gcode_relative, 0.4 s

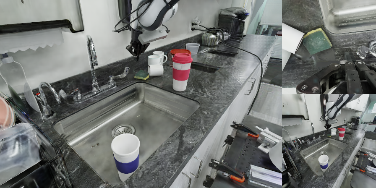R 693 -20 155, 30 -15 -94, 22 97 -9, 0. Camera 151 578 405, 57 -66 -49, -76 -65 -2

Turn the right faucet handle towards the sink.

G91 G1 X1.0 Y-0.1 Z-1.6 A-0.1 B-0.2 C-0.3 S0.4
